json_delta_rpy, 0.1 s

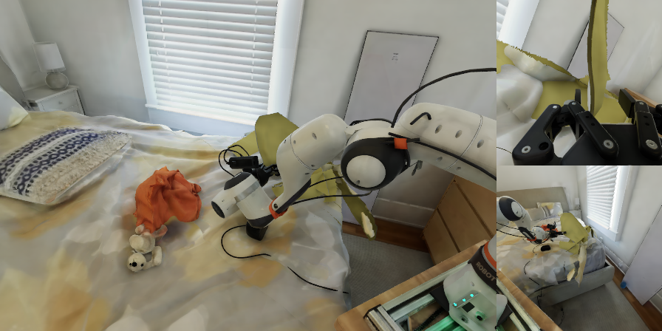R 680 160 145, 44 -89 8, -82 -36 44, 58. Camera -68 646 712, 75 -35 -56, -40 -91 4

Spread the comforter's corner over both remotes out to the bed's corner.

{"arm": {"position": {"x": -0.8, "y": -2.5, "z": -1.0}, "rotation": {"roll": -0.5, "pitch": -0.2, "yaw": 0.1}}}
